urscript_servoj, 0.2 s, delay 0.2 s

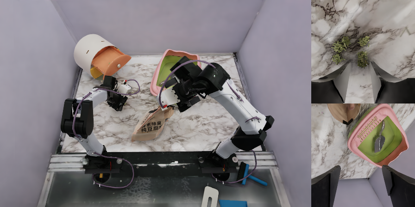R joints 51 89 116 -91 2 -74, 225 -98 326, 29 31 -90, 77 49 41, 80. L joints -8 98 57 -29 13 32, 327 248 22, 29 -25 -92, -66 -75 0, 39. Camera -175 10 951, 49 1 -87, -1 -100 -2
servoj([0.8816, 1.5536, 2.0301, -1.5896, 0.0359, -1.2895]) # right
rq_move(29) # right
servoj([-0.1351, 1.7157, 0.9864, -0.5058, 0.2299, 0.5537]) # left
rq_move(143) # left

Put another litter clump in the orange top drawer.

rq_move(27) # right
servoj([-0.1497, 1.7408, 1.0128, -0.5068, 0.2283, 0.5446]) # left
rq_move(142) # left
